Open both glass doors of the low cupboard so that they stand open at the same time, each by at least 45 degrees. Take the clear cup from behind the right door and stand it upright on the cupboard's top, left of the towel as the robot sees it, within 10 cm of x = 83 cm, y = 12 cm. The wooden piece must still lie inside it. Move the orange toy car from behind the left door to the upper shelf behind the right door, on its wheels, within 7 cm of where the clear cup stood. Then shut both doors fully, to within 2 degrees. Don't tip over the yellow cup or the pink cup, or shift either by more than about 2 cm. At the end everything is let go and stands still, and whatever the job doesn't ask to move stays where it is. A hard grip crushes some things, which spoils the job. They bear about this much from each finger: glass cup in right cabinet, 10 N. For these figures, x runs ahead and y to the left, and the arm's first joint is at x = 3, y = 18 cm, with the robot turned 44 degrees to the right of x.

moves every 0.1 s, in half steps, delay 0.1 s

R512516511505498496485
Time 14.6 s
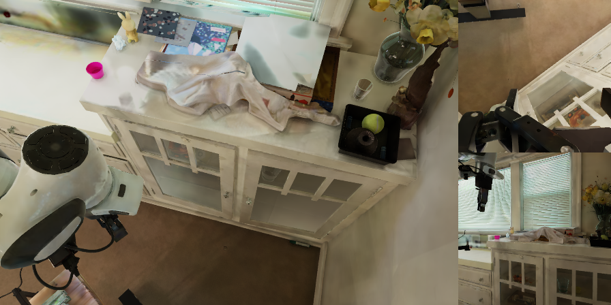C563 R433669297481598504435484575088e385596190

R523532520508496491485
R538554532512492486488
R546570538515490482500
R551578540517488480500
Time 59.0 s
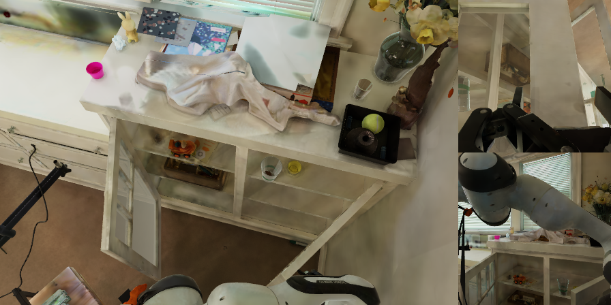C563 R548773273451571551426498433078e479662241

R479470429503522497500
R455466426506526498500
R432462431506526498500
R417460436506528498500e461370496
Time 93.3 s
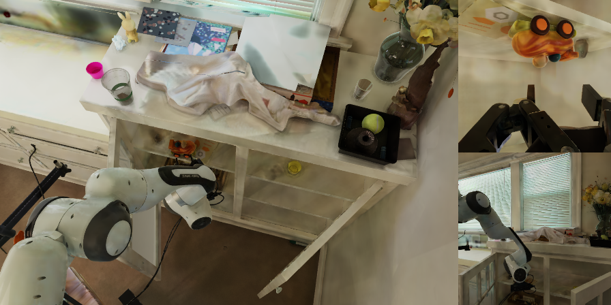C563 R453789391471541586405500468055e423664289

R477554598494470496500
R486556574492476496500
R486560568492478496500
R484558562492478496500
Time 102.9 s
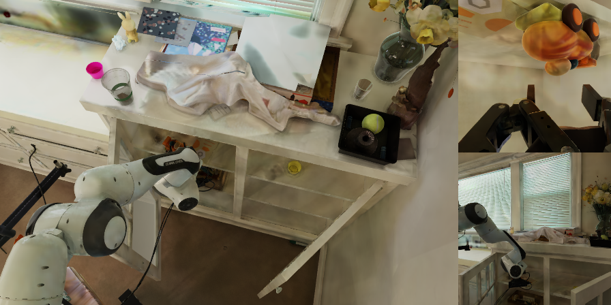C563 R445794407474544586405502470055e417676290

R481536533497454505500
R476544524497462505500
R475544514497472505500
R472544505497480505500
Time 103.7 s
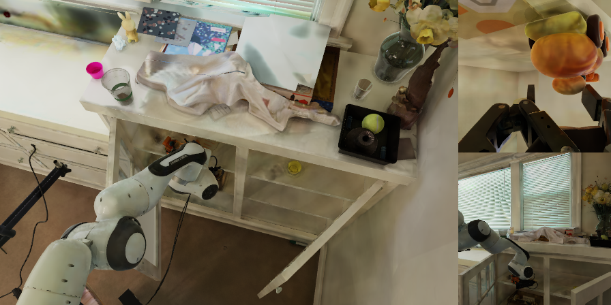C563 R444801413456543579413502451055e424697285

R486528494495490504500
R486524494495492504500
R487520492494492502500
R486518490494492502500
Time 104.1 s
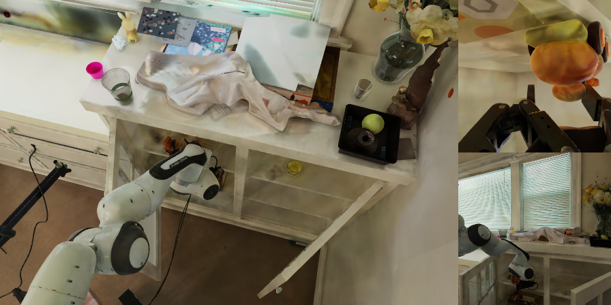C563 R444802414455542579414501450055e425702283

R486518490494492500500
R486518488492494501500
R488518487492494501500
R488518487494494500500e509506495
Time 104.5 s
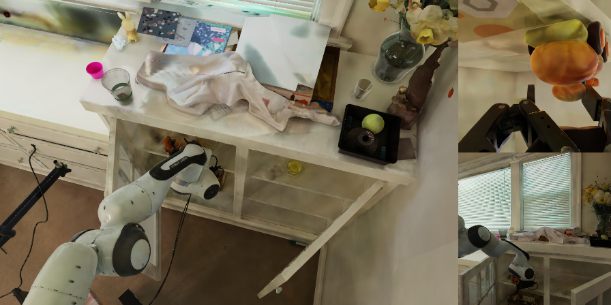C563 R444802414454542578414501449055e425703283

R490516488494494500500e509506495
R494516489
R501516489
R499516492
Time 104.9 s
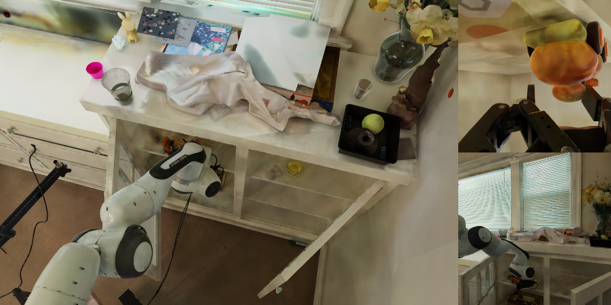C563 R443802413451544576416500446055e426703282

R498516492
R498516492
R498514492498502501500
R498514492497502503500
R494514489499512503500
R494514487498522501500
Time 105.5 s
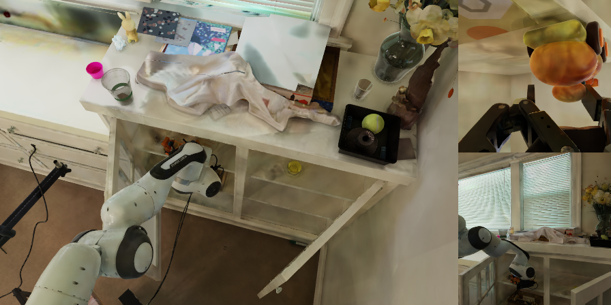C563 R443803413451544576416499447055e426703282

R491514484498532501500
R488514476497538499500
R482514470495540497500
R478514463492540496500
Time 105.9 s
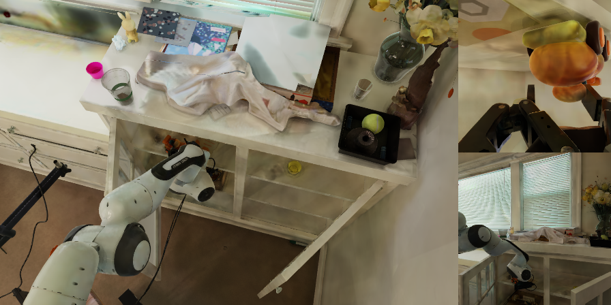C563 R444802415461540583409499458055e425699284

R476514459491540497500e472404530
R477514455491540497500e472410526
R478514452489540497500
R478514450489540497500
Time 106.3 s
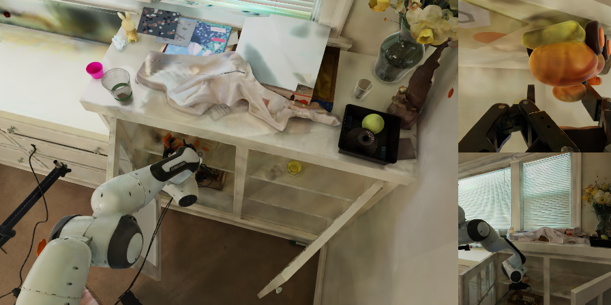C563 R442802415478540589403499477055e421691287

R478514450489538497500
R478514450489536499500
R481514454489526499500e460452513
R486514456489516499500e468460510
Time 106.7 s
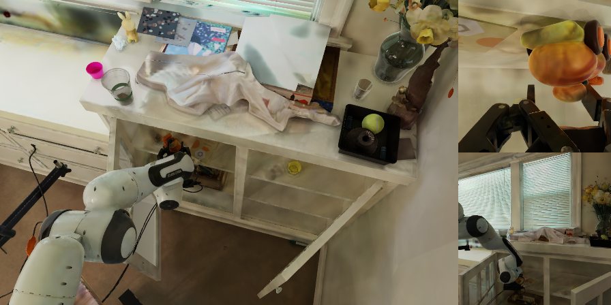C563 R441802413494540592400499494055e418686289

R489514459489510499500
R494514462489506499500
R499498465491506499500
R499482465491506499500
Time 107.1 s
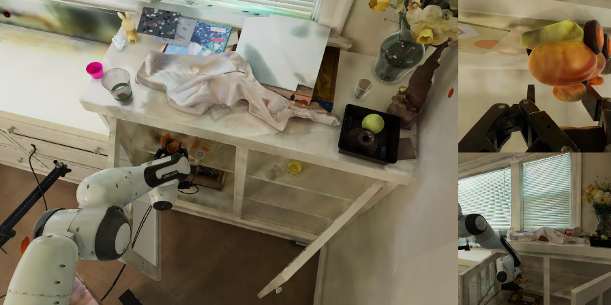C563 R439802412497541591400499497055e416684290

R500466460491500499500
R499450456493492498500e471410509
R499450458494486500500e471414509
R497450463496484501500
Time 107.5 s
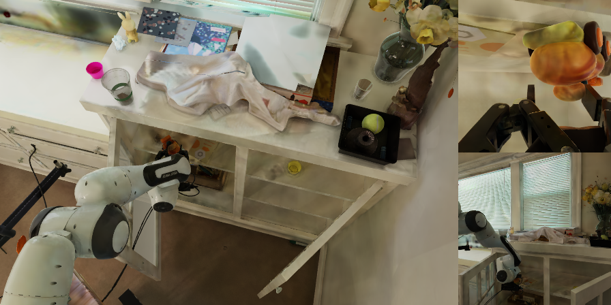C563 R441802409496543590400500496055e415681290

R493454464499482503500
R493460466501482502500
R493464466501482502500
R493466473501488504500
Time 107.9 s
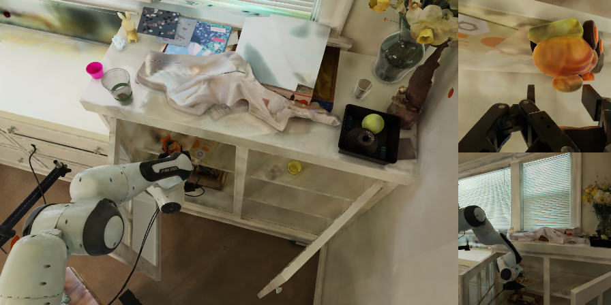C563 R441800406488545588401501486055e414677291

R493466479501494504500
R491464486e486460502
R493464490e486462502
R491464492
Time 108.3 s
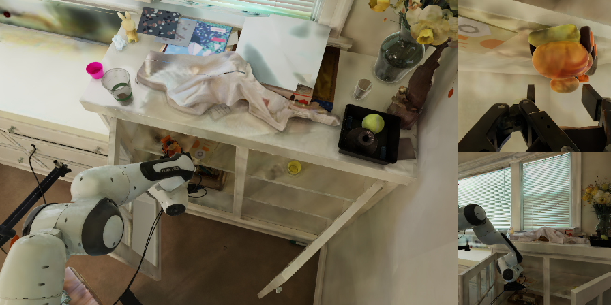C563 R441800404485546588402501482055e414675291

R491466492
R493472492
R498484486
R501498483
